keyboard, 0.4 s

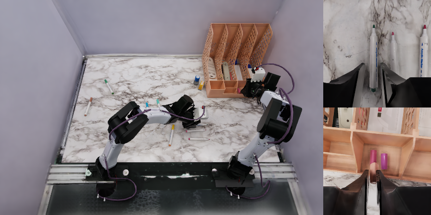R 473 883 601, -13 63 77, 99 6 12, 11. L 182 937 417, 79 62 3, 3 1 -100, 25. Camera 959, 0 88 48, 100 0 0

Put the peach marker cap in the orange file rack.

R> a3 f30 w4 k2 q1 j1 x11 L> a13 r53 w6 k1 q12 j1
